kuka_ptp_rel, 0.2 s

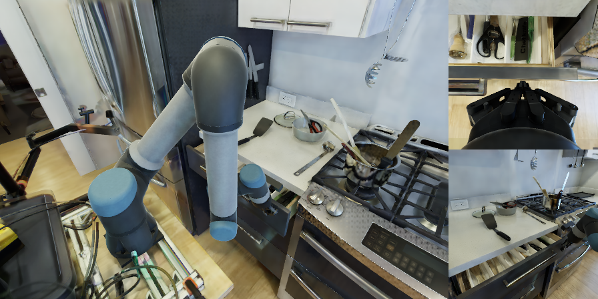R joints -226 -47 138 -196 -75 -44, 454 -180 -91, 37 0 -93, 0 -100 0, 1. Camera -62 -504 641, 55 60 -58, 72 -69 -3

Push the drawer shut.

PTP_REL {A1 0.40, A2 0.69, A3 -0.71, A4 -0.69, A5 0.59, A6 0.14}
GRIP(0.4)
